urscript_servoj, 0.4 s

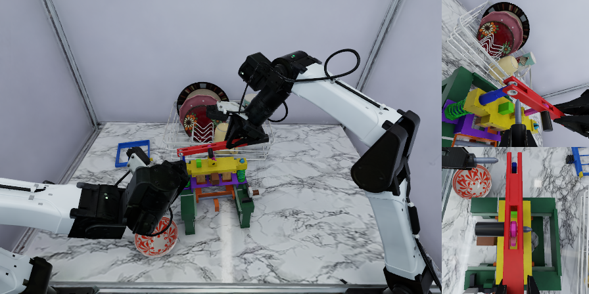R joints 41 126 138 -81 -29 -51, 306 -21 253, -8 58 -81, 99 14 0, 16. L joints -75 77 46 5 -58 -84, 227 101 241, 95 -23 -22, 7 -52 85, 13. Camera -186 11 652, 77 -1 -64, 0 -100 2
servoj([0.7164, 2.1939, 2.4036, -1.4110, -0.5124, -0.8850]) # right
rq_move(212) # right
servoj([-1.3151, 1.3491, 0.8021, 0.0832, -1.0177, -1.4674]) # left
rq_move(220) # left

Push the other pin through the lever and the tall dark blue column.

servoj([0.7239, 2.2020, 2.4359, -1.4550, -0.4790, -0.8887]) # right
rq_move(255) # right
servoj([-1.3023, 1.3779, 0.7911, 0.1177, -1.0055, -1.4563]) # left
rq_move(255) # left
